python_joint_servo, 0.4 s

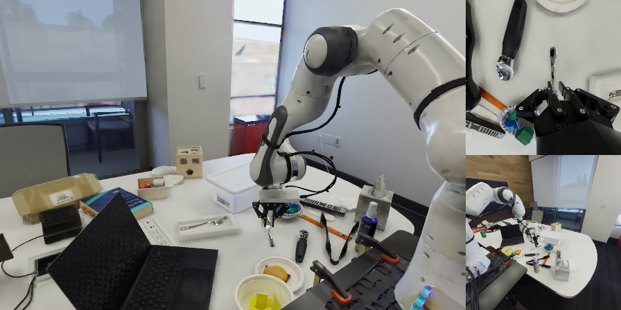R joints -6 52 -3 -113 7 166 18, 556 -102 40, 0 0 -100, 55 83 -1, 25. Camera -93 583 650, 74 -57 -34, -60 -80 4
arm.servo_j([-0.110, 0.907, -0.055, -1.976, 0.123, 2.897, 0.308])
arm.gripper.move(0.025)

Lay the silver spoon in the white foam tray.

arm.servo_j([-0.121, 0.968, -0.046, -1.941, 0.112, 2.923, 0.288])
